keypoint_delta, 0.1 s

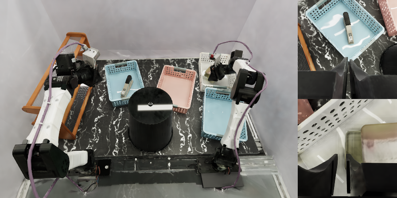R 386 821 735, -55 69 47, 68 4 73, 16. L -231 591 532, 42 51 75, 88 -1 -48, 0. Camera 864, -1 82 57, 100 1 0

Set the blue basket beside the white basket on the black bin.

R509434483500498507509497512 L500500500500500500500500500
